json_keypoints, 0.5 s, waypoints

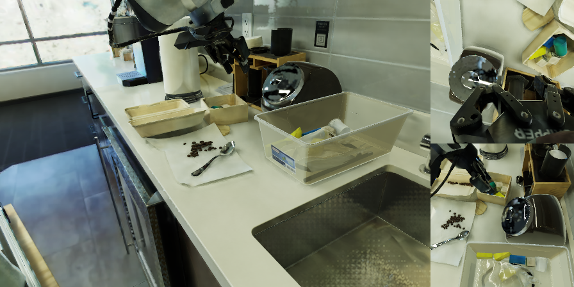R 716 116 186, 44 -17 -88, 4 99 -17, 64. Camera 79 -440 377, 61 65 -45, 70 -71 -6
{"arm": {"points": [663.4, 136.3, 292.1, 714.6, 75.0, 193.2, 718.0, 157.5, 179.3]}}

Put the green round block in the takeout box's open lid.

{"arm": {"points": [733.7, 219.3, 230.8, 747.8, 193.5, 110.5, 717.0, 246.1, 111.1]}}
